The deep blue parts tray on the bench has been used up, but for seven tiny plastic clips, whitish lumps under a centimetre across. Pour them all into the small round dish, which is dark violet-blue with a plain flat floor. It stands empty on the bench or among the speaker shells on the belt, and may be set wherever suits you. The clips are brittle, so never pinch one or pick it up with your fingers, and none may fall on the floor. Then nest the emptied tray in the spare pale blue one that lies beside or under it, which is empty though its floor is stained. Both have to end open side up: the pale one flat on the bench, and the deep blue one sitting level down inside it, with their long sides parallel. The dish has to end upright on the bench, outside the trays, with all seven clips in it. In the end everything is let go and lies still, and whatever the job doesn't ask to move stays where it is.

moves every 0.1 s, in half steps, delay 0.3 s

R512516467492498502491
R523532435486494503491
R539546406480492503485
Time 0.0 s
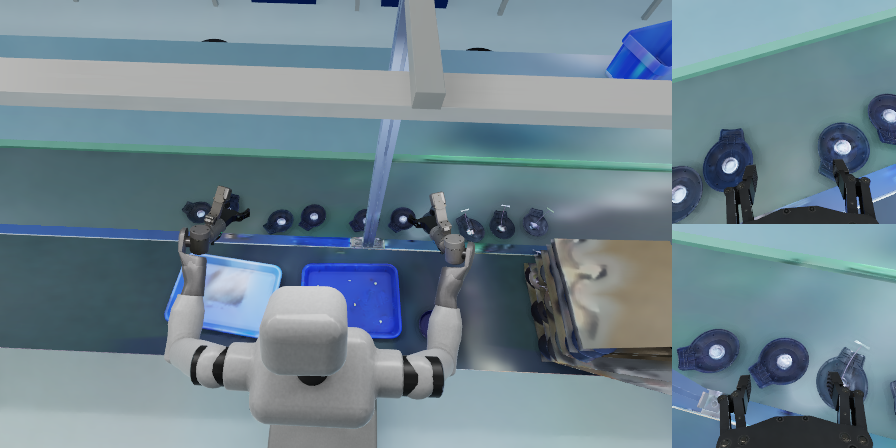C563 R579794415482559579597498523072e578779287 L414796422523558578595502470072e393775294

R540554390476492505490
R546556384474492503485
R542556382474492503489
R542554380472492503484
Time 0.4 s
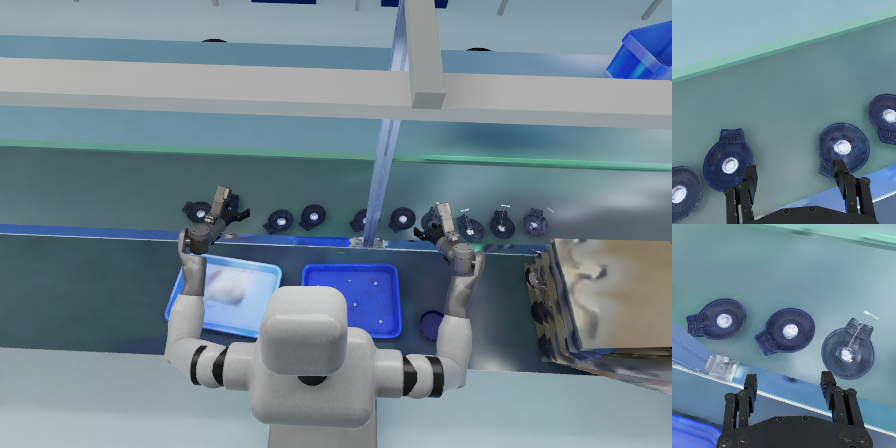C563 R583800401476566571596504528059e584778278 L414796422523558578595502470072e393775294

R540552380472492503489
R542550380470494504485
R540552378468494504490
R540550378468496502488
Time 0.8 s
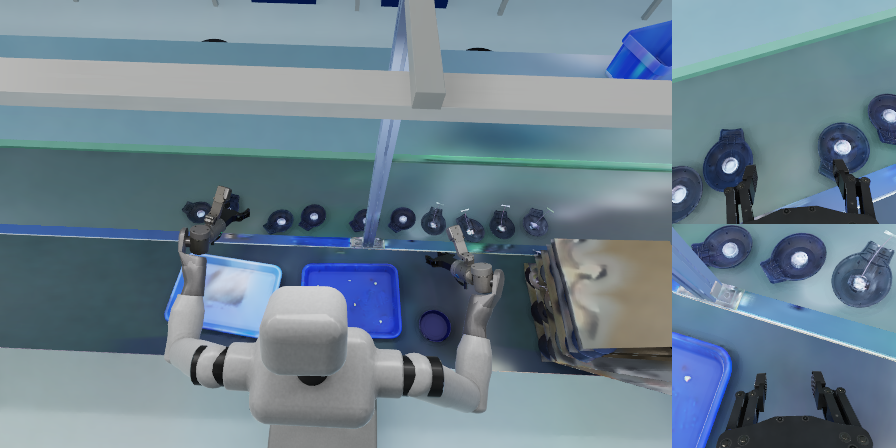C563 R590811378469577556593514533041e593771264 L414796422523558578595502470072e393775294

R538550376468496502493e539432446
R536548376468498502500e540426452
R542552372466498498500
R533542392472498501500
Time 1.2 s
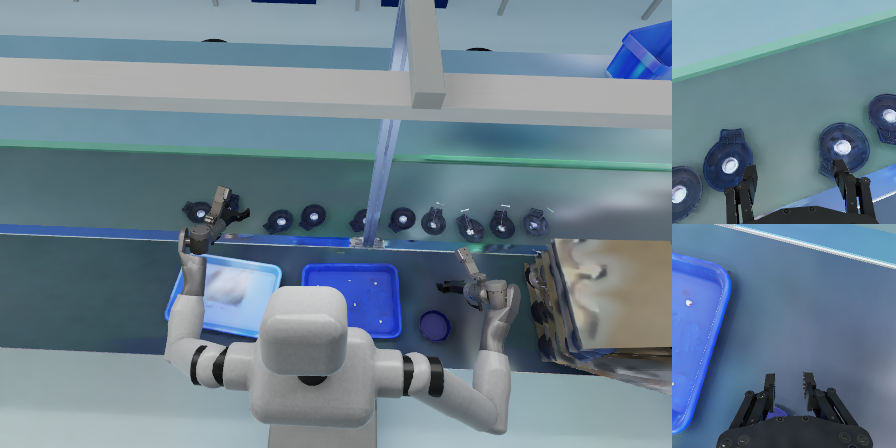C563 R597820354464586537591524533025e599762252 L414796422523558578595502470072e393775294

R528534410478498501500
R518518451488498501500e516464491
R507508482e514474499
R504504494
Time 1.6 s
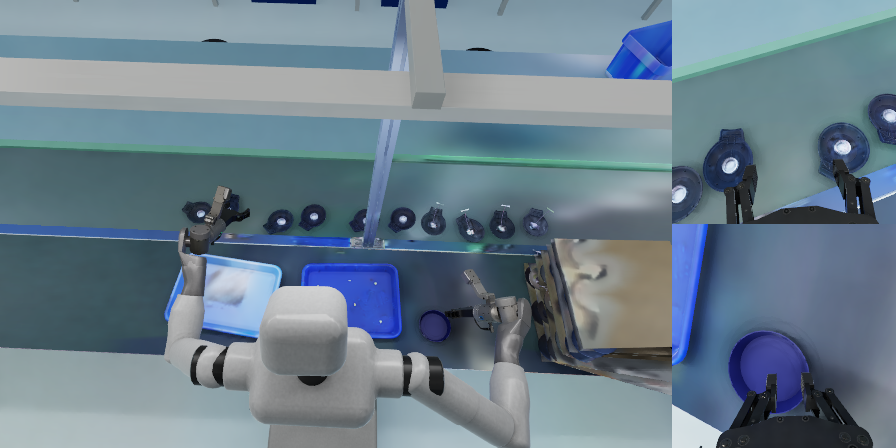C563 R603829332463591519590531529023e605751245 L414796422523558578595502470072e393775294

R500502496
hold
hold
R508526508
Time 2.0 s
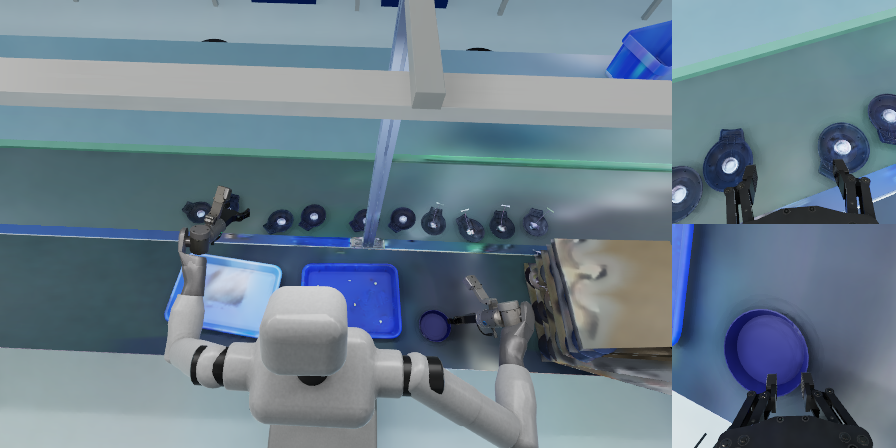C563 R605830328462591515590532529023e607747245 L414796422523558578595502470072e393775294

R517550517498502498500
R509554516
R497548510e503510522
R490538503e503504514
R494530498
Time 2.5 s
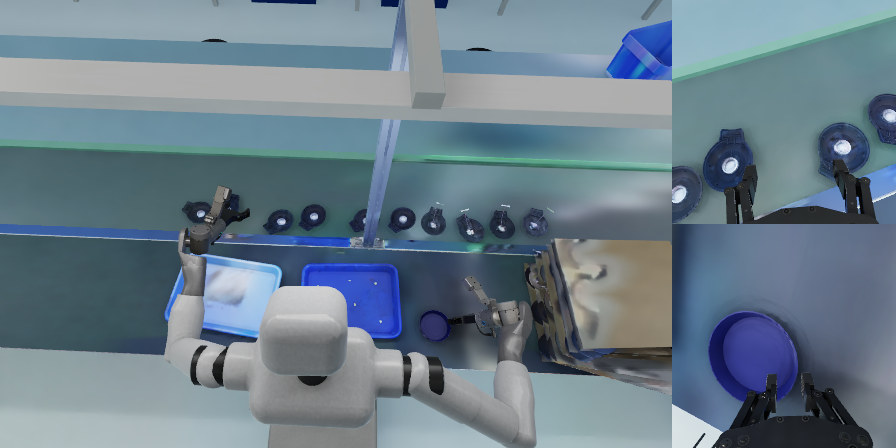C563 R607837329463592514591532528023e607749247 L414796422523558578595502470072e393775294

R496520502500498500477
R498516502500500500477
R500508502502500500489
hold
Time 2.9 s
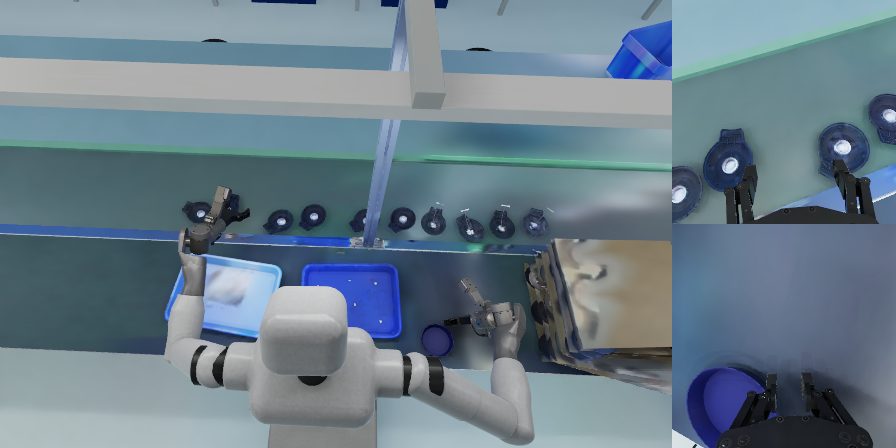C563 R605844329463592514591532528018e607750250 L414796422523558578595502470072e393775294

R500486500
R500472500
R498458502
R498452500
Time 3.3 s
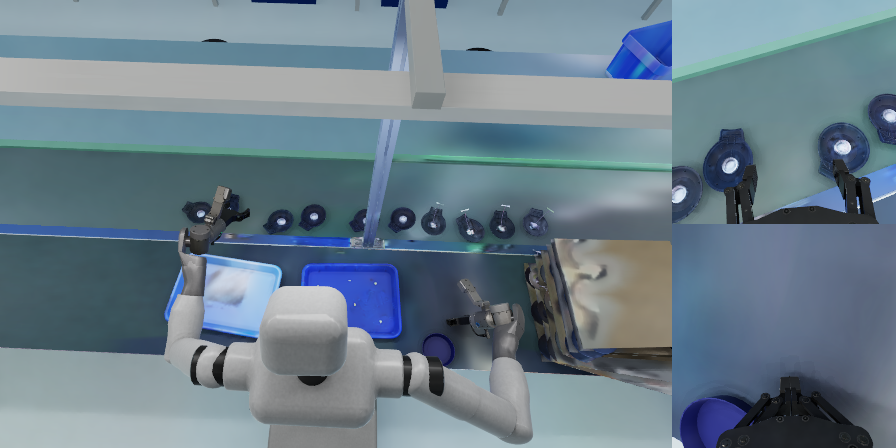C563 R605845329463592515591532528000e607751250 L414796422523558578595502470072e393775294

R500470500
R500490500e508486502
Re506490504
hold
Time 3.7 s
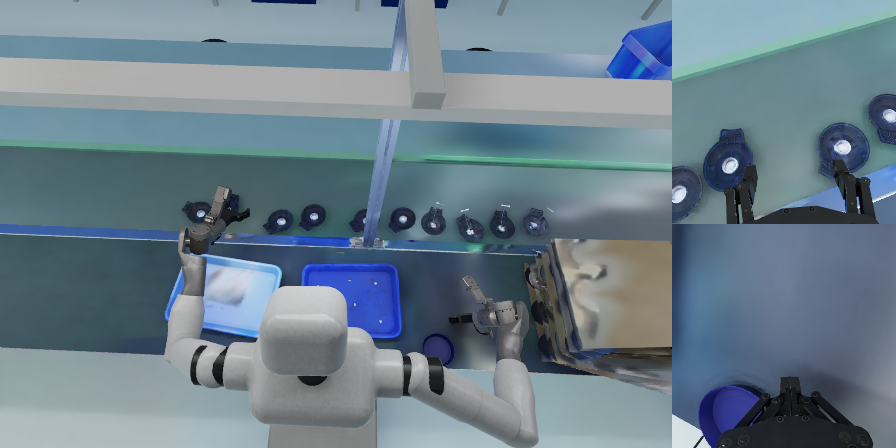C563 R605837330463592515591532528000e608748248 L414796422523558578595502470072e393775294

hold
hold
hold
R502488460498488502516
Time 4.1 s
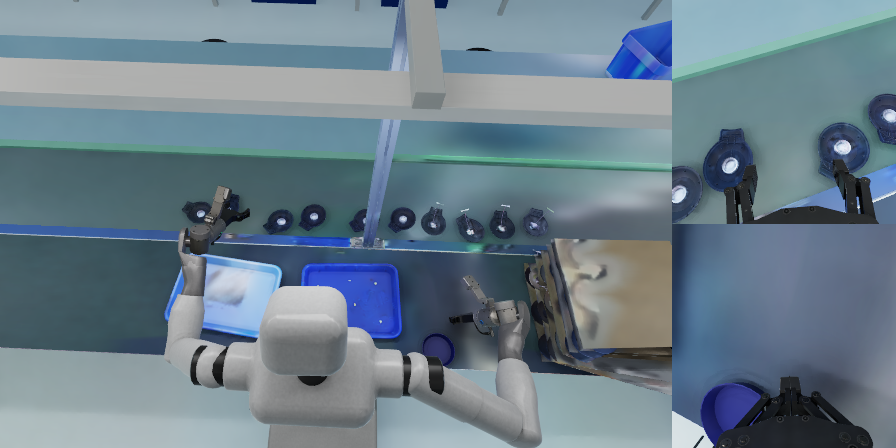C563 R605837330463592515591532528000e609745247 L414796422523558578595502470072e393775294

R506476420498478502516
R511474401498476500519
R505474402500478500509
R503486442498490500505e496462466
R501498478e504476492
hold
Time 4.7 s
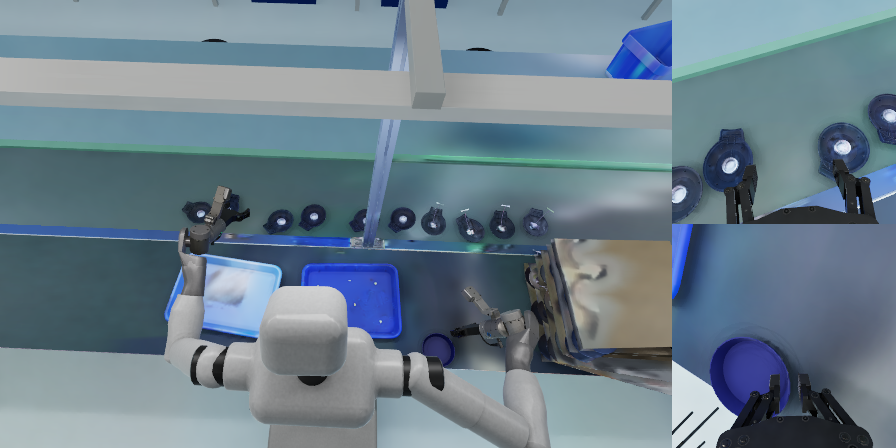C563 R606832315460591509585533542019e609739241 L414796422523558578595502470072e393775294

hold
hold
hold
hold
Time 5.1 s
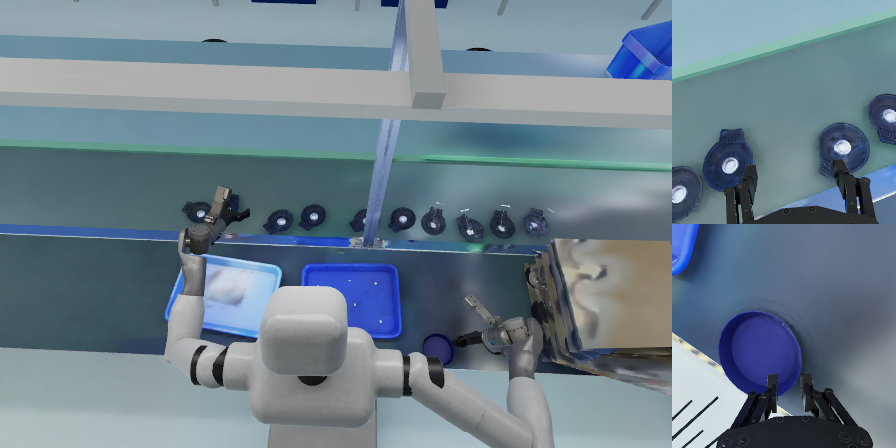C563 R606831310460591507584533543022e608735238 L414796422523558578595502470072e393775294

R504522508502500498500
R507546516
R501550510
R494544504
R492534498
R492526498e502500506
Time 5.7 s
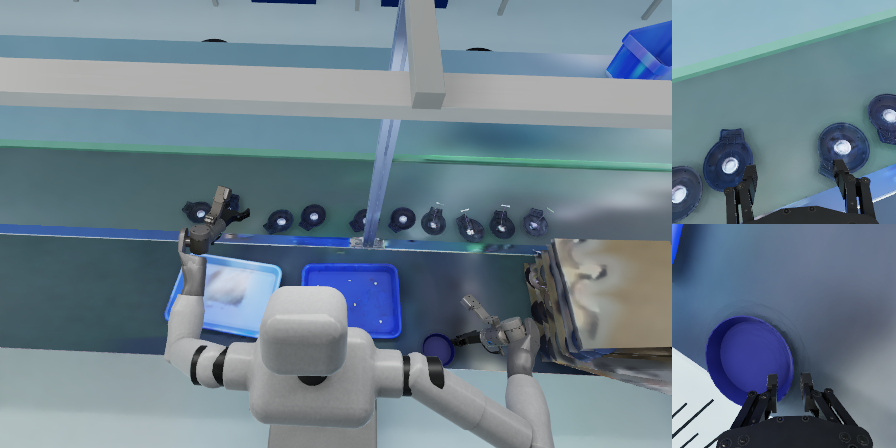C563 R607837312461592508584532544022e609736240 L414796422523558578595502470072e393775294

R496520498502502500478e504498506
R500516498500500500478
R502510496498500500489
R502506496
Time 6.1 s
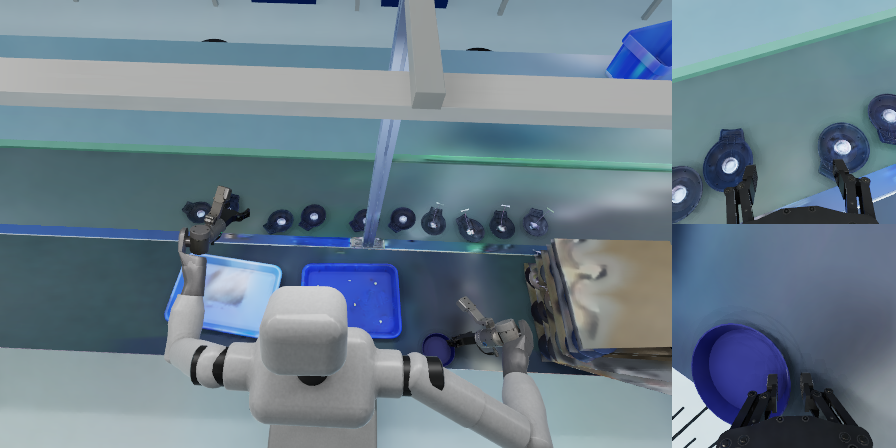C563 R605843312461592509584532544017e609738242 L414796422523558578595502470072e393775294

R504490496
R504474496
R500458498
R500454498
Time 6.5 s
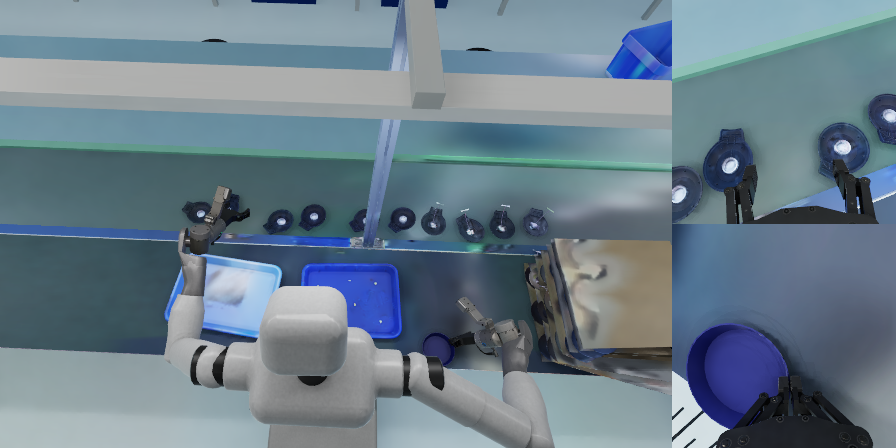C563 R605844312461591509584532544003e610738243 L414796422523558578595502470072e393775294

R500474496
R500494496
R500500496
hold
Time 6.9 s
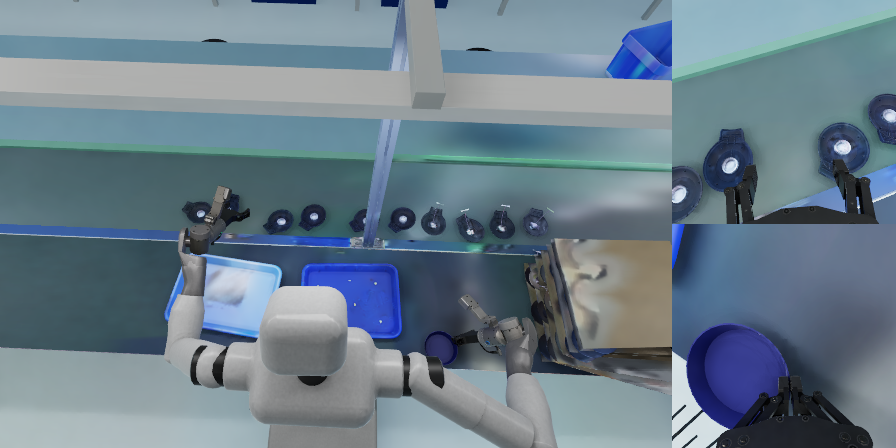C563 R605836312461592509584532544003e610735241 L414796422523558578595502470072e393775294

hold
R503504526500504500498
R509508556500508500498
R519508595502512500498
R522508615502516500498
R524504627502516498498
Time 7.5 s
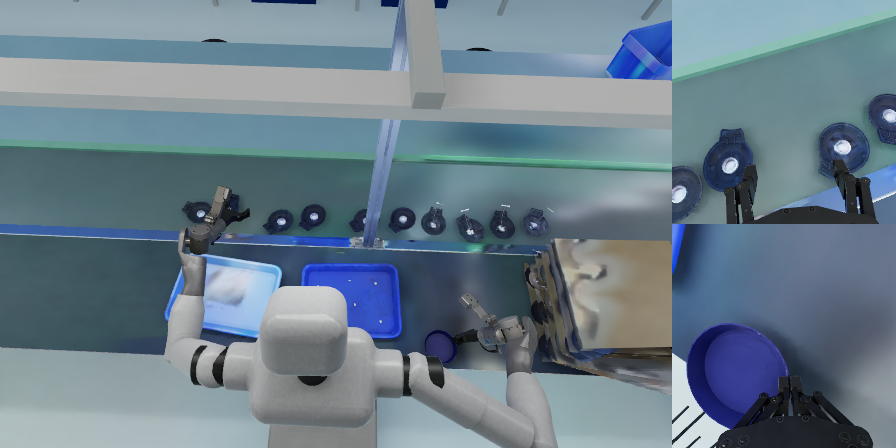C563 R605836314461592509585532542003e610735243 L414796422523558578595502470072e393775294

R525498631502516498498
R523492635502518500498
R517490637504518502498
R513490636504520502498
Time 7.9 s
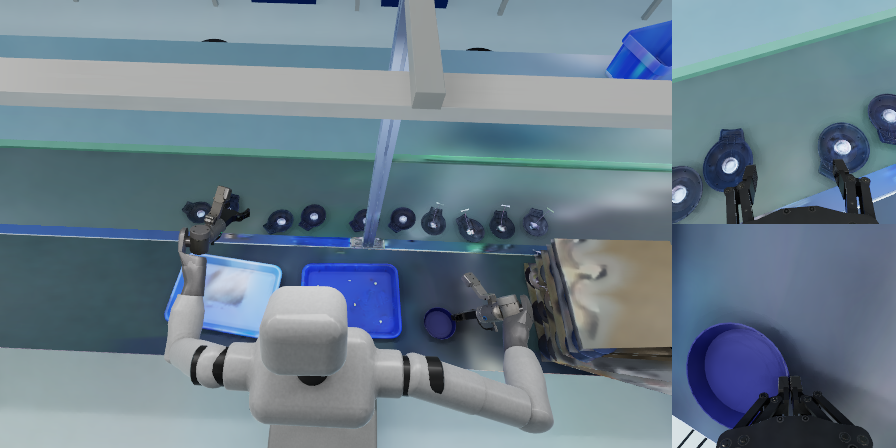C563 R609839335462592512589532532003e613741259 L414796422523558578595502470072e393775294

R511490632504520500498
R506496610504516500498
R503500590504514502498
R503514552502510502498
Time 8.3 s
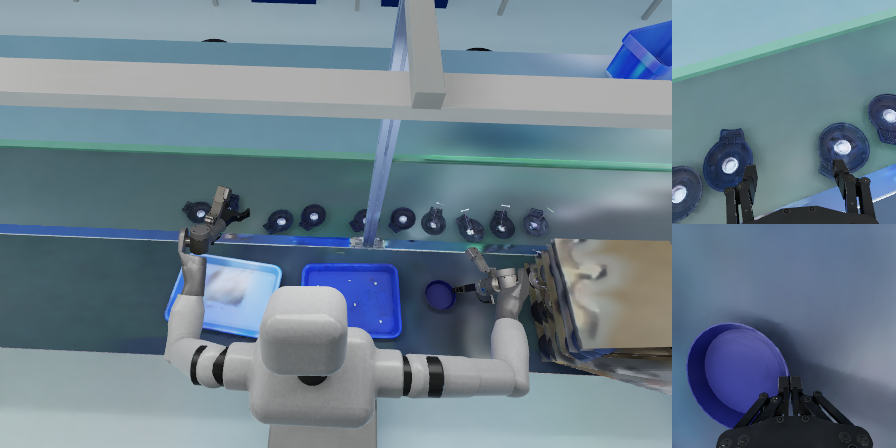C563 R613839360465592517593532520003e610751277 L414796422523558578595502470072e393775294

R499524528500506502498
R501526510
R498520506
R502510502502500500518e502494504
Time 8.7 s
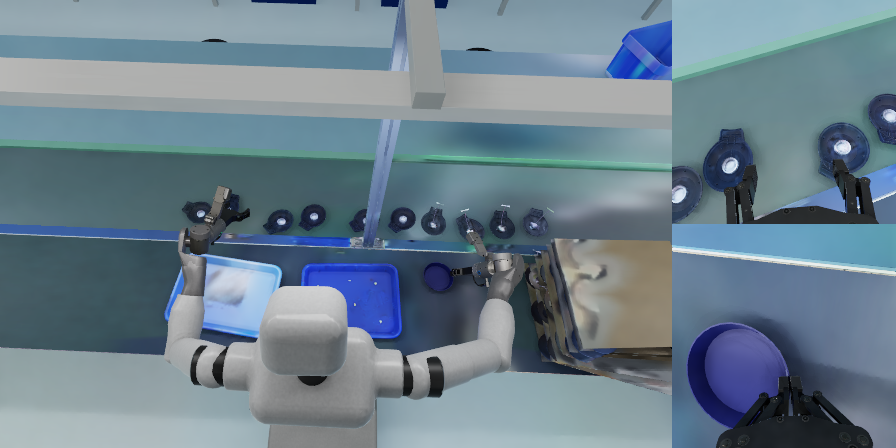C563 R614841374466592521594532513003e605755291 L414796422523558578595502470072e393775294

R502502502502500500518e506490500
R502500498498500498514
R504496502
R502498502
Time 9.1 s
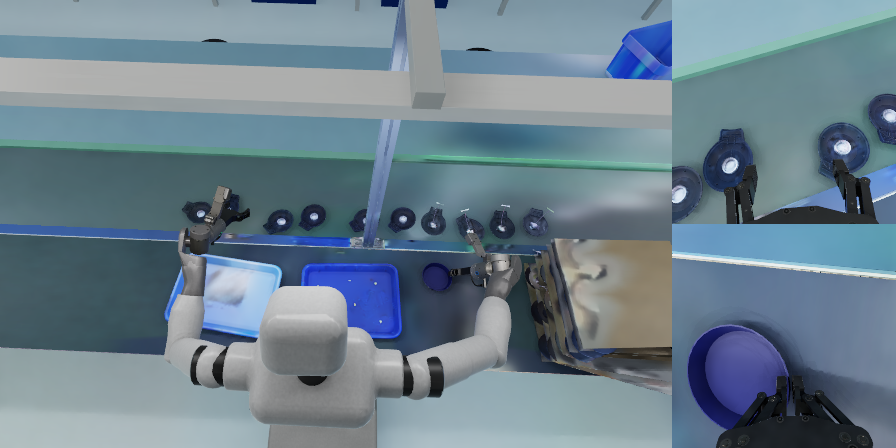C563 R614844375465591522594533512011e603755293 L414796422523558578595502470072e393775294

R502498502
R502498502
hold
hold
